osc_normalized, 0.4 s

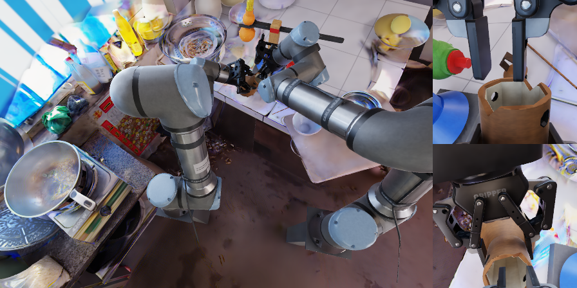R 572 41 212, 24 42 -88, 97 -1 26, 22. L 584 67 141, 35 -72 -60, -92 -15 -36, 58. Camera -108 3 973, 38 19 -91, 21 -97 -11

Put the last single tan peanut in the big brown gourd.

[0.005, 0.000, 0.042, 0.000, 0.004, 0.002, 0.12, 0.000, 0.000, 0.000, 0.000, 0.000, 0.000, 0.59]
